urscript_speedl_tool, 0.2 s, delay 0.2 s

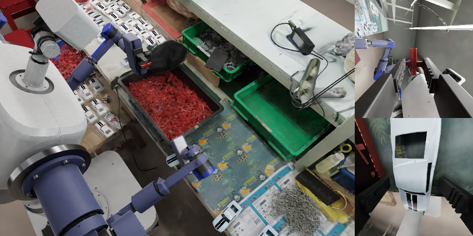R 20 996 391, -12 94 30, 43 33 -84, 68. L -116 681 641, 50 -33 -80, -10 -94 33, 24. Camera 1023, 1 86 51, 100 -1 0

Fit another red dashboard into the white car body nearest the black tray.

speedl(in_tool([0.003, 0.004, 0.018, 0.02, 0.02, -0.01]), a=5) # right
rq_move(86) # right
speedl(in_tool([0.000, 0.000, 0.000, 0.00, 0.00, 0.00]), a=5) # left
rq_move(205) # left
